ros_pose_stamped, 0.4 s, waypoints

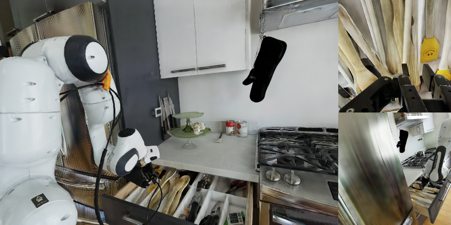R 498 52 -21, 45 5 -89, 13 98 12, 23. Camera -137 -413 454, 87 46 -17, 45 -89 -9
pose: {position: {x: 0.4977, y: 0.0516, z: -0.0211}, orientation: {x: 0.078, y: 0.969, z: 0.044, w: 0.228}}
gripper: {position: 0.0228}

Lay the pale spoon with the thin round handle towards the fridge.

pose: {position: {x: 0.5269, y: 0.0545, z: -0.1053}, orientation: {x: 0.082, y: 0.970, z: 0.032, w: 0.227}}
